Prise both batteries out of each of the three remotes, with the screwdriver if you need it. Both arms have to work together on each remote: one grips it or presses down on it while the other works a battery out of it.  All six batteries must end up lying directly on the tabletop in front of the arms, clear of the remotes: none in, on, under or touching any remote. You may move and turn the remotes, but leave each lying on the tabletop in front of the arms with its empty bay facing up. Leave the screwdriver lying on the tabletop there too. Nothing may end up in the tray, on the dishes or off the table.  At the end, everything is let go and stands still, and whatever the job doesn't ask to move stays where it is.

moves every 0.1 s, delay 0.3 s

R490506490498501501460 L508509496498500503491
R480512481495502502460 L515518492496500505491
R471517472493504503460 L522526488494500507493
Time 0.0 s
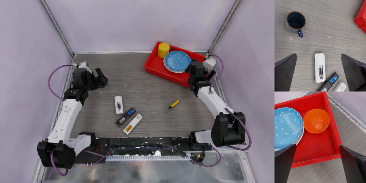C560 R593691394554537576578513439088 L440686377513556582592462512089

R478513474495505503485 L514521491495498506500
R483513470495507502489 L510520492495496507500
R485513468495509502500 L509522493495495508500
R480516464494510502500 L514528491494495509500
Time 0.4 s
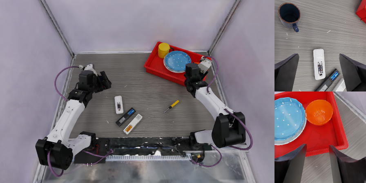C560 R585694390551542575579511440041 L447691374514560579594466508080

R484513470495508501500 L511524492495495507500
R486512470495509501500 L508523492495494508500
R487511470495510501500 L507522493495493508500
R480512467494510501500 L512526491494494510500
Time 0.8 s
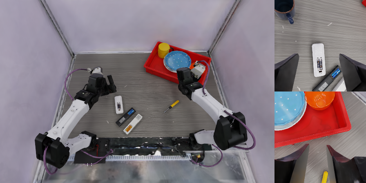C560 R577699383551549571578510438035 L453698370511565575596474509080

R484508475496508501500 L509523492495495508500
R486508474496509500500 L505526493495495508500
R487509472496510500500 L502527494496494509500
R481510470496510500500 L504531494495494510500
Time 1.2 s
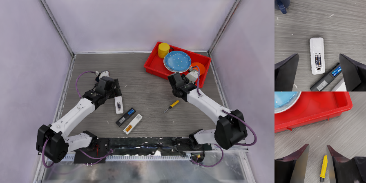C560 R569704374551556566575508435035 L459705367506570571598481510080

R485507476497508499500 L505525495496496508500
R489509475496509499500 L499526499497496508500
R488511475496509499500 L494527502498495508500
R482513473495508500500 L493532504497495509500
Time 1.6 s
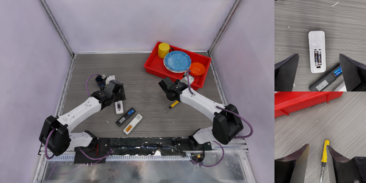C560 R562708368551561560573507432035 L462713365500574567599489512080

R484512476495507500500 L495527504498496507500
R493515482495507501500 L496514505501497504500
R500515489496507501500 L498502506504497502500
R502517492496505501500 L498496506504497501500
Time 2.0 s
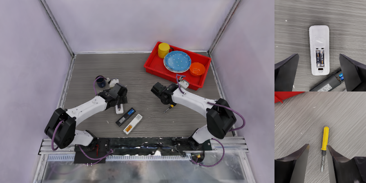C560 R554714361554565554569503428035 L462724363493579561599499513080

R502518492496503500500 L498496506504497501500
R503518493496503499500 L497497505503497501500
R502515494497502499500 L497497505503497501500
R502513496497502499500 L498497504503498501500
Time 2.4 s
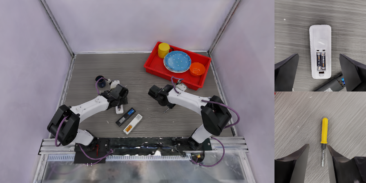C560 R552718358554568549565503424035 L462727363492579560599500513080

R503513496497502499500 L498498503
R503512496498502499500 L499499502
R503513495498502499500
R503510495
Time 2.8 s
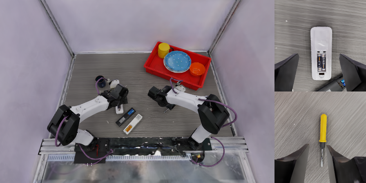C560 R552722357554570547564501423035 L461726364490578562599501515080

R504506496
R504504497
R505503497
R505503497498501497500
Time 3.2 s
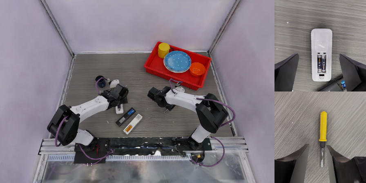C560 R551725357554571545564501423035 L461726365489577563599501516080

R506503497498501497500
R505502497498501497500
R505501497
R504500497
R504499497
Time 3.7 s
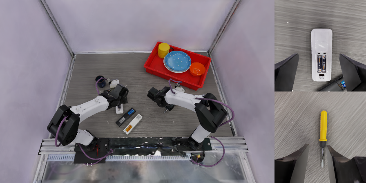C560 R551726357554571545563501422035 L461726365489577563599501516080

R503499497
R503499498
R502500500
R501500501
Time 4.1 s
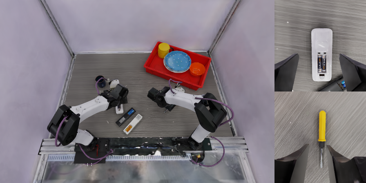C560 R552726356555571544563500422035 L461726365489577562599501516080

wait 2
R499508498 L504507497
R499514496501501500500 L508512495
R499519495 L510515494
R496513499503501502500 L507512498
R492511503504501503500 L502510501501497500500
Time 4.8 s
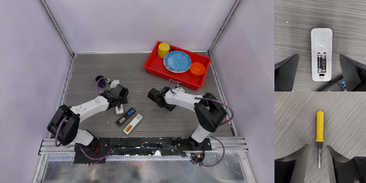C560 R553727355556571543562497422035 L462727364490577562599501515080

R491509505504500504500 L499509504501496500500
R492510505503500503500 L498510503501497500500
R493511504503500503500 L498511503
R492510504503500503500 L498510503
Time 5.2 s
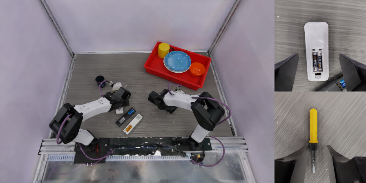C560 R554731353558570541561495421035 L464730362491578562599501513080

R492510504503499503500 L499509504
R492509504503499503500 L499508504
R492506504503499503500 L498506503
R492503505503499503500 L498503503
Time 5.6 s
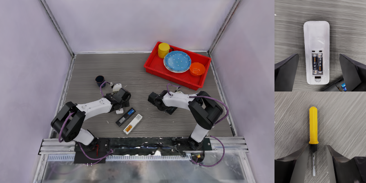C560 R554734353558570540561495421035 L464733362491578561599501514080

R492501504503499503500 L498501503
R493501504503499502500 L498501503
R494501503502499502500 L498501502
R494501503502499502500 L497501502
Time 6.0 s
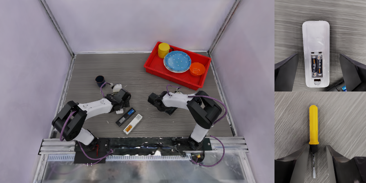C560 R554736353558570541561496421035 L464735362491578562599501514080

R495501503 L497501502
R496500502 L498500502
R497500502
R498500501
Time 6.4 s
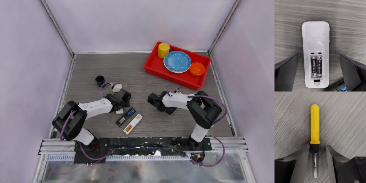C560 R553736353557570542561497421035 L464735362490578562599501515080

hold
hold
hold
hold
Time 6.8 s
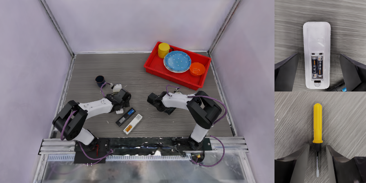C560 R552736354556571543561499421035 L464735362489578562599501515080

R500500499500500500465 L501499500500500500460
R500500499500500500465 L501499500500500500460
R501500499500500500478 L500499500500500500465
R501500499500500500488 L500499501500500500486
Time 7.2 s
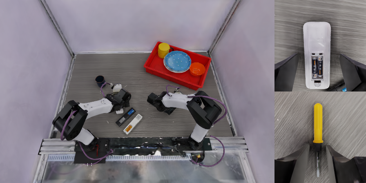C560 R552736354556571543561499421028 L464735362489578562599501515075

R501500499500500500488 L500499501500500500487
R501500500500500500488 L501499500500500500487
R501487500 L500484500
R501474499500499500490 L499469500
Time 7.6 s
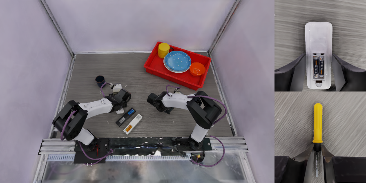C560 R552736354556570543562499421013 L464735362489578562599501516049

R500470500500491500490 L499456501
R498468502500482501490 L500446502502502499490
R497472503500475500490 L500454501502511499490
R498478502499471498490 L499467497500519501490
R496482504499469498490 L501481498498526502490
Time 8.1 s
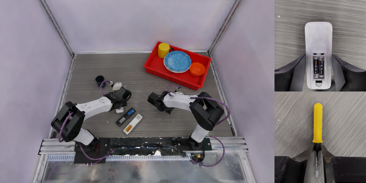C560 R553732354555571545563500423013 L464729363489578562599502516049

R493483507500468498490 L505487502497530502490
R491482508500468499490 L510491506498532501490
R490482510500468500490 L515491510499534499490
R488483510500468500490 L520489514501535497490
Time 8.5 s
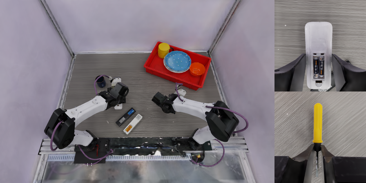C560 R554727352545571554578499437013 L464719364495576564600501506049

R488483511501468501490 L523489517503536496490
R486483511501467501490 L525489520503536495490
R485482511502467502490 L527490522504537495490
R483482512502466502490 L527490522504537495490
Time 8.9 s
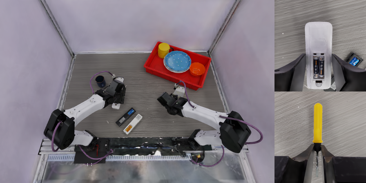C560 R553723352526572565594497465013 L465720365511581558597503478049

R481482512502466502490 L527488521504537495490
R479482512502465502490 L528488521505537494490
R478481512503465503490 L527487520505537494490
R477480512504465504490 L526489518504537494490
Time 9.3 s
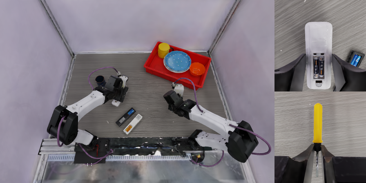C560 R552720353507573568600497492013 L468720369526582551588502452049

R476478513505465504490 L525490517503537494490
R475476514506465505490 L524490515503537495490
R474474515506464506490 L523492511502537495490
R473470517507464507490 L522493509501537495490
